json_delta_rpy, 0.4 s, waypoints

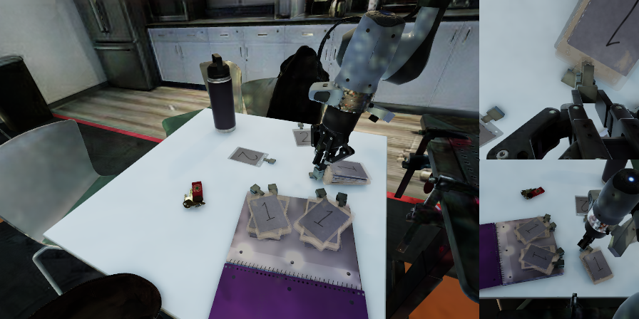R 437 15 60, 18 7 -98, -74 66 -9, 20. Camera 403 541 467, 37 -70 -61, -91 -42 -7

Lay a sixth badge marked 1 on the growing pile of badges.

{"arm": {"rotation": {"roll": -0.1, "pitch": 0.1, "yaw": 0.0}, "grip": 0.42}}
